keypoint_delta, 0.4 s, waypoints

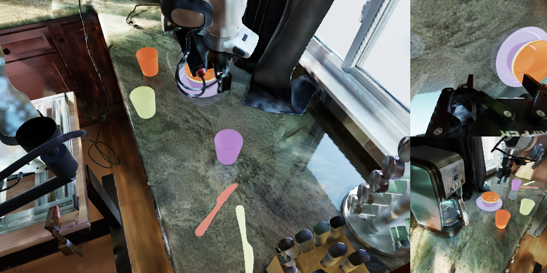R 26 561 636, -6 98 21, -32 -21 92, 88. Camera 679, -1 80 60, 100 1 0

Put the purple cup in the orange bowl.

R522490347515484452512527456
